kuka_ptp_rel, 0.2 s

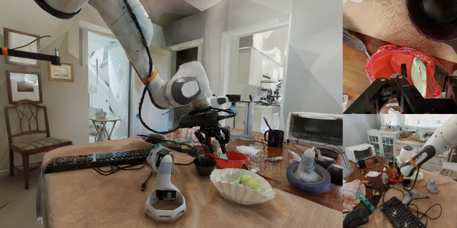R joints 25 45 -27 -101 17 162 -20, 747 -27 74, 36 -17 -92, -17 96 -24, 45. Camera 172 -384 267, 67 74 -9, 74 -67 3

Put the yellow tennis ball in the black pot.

PTP_REL {A1 0.95, A2 -1.52, A3 -0.77, A4 -1.38, A5 -0.40, A6 -0.54, A7 0.22}
GRIP(45.2)
